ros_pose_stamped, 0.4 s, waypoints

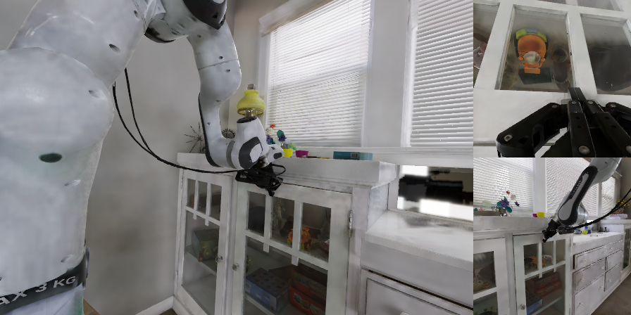R 686 -39 238, 64 -3 -77, 6 100 0, 3. Camera -65 -345 373, 84 55 0, 54 -84 6
pose: {position: {x: 0.6859, y: -0.0390, z: 0.2383}, orientation: {x: 0.027, y: 0.940, z: -0.007, w: 0.340}}
gripper: {position: 0.0028}

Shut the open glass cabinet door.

pose: {position: {x: 0.6215, y: -0.0361, z: 0.2687}, orientation: {x: 0.028, y: 0.938, z: -0.009, w: 0.345}}
gripper: {position: 0.0611}
